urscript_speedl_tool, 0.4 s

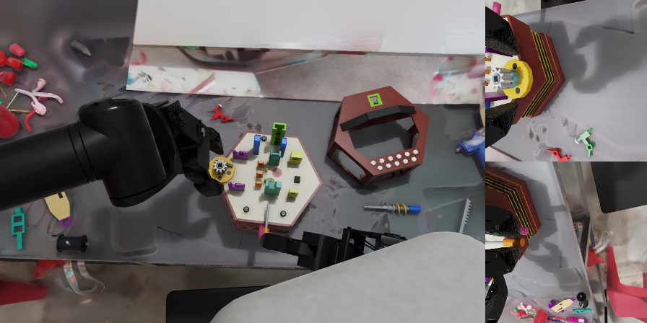R 46 765 96, -61 76 24, -76 -64 10, 11. L -43 779 239, 34 94 1, -3 0 100, 65. Camera 914, 0 95 31, 100 0 0

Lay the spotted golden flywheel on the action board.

speedl(in_tool([-0.015, 0.013, 0.015, 0.00, 0.00, 0.00]), a=5) # right
rq_move(255) # right
speedl(in_tool([0.000, 0.000, 0.000, 0.00, 0.00, 0.00]), a=5) # left
rq_move(74) # left
